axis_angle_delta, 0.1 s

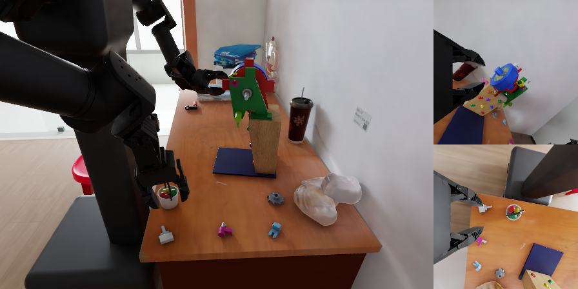R 207 -300 109, 11 19 -98, 98 17 14, 55. L 375 178 249, 79 -61 8, -41 -61 -67, 44. Camera 307 -780 552, 3 86 -51, 100 -4 -1

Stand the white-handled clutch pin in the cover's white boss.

right position: -1.2 -2.0 -2.1; rotation: -0.77 0.26 0.59 12.7; gripper: 5.6
left position: -1.0 1.0 0.1; rotation: -0.40 0.89 -0.22 16.0; gripper: 4.5
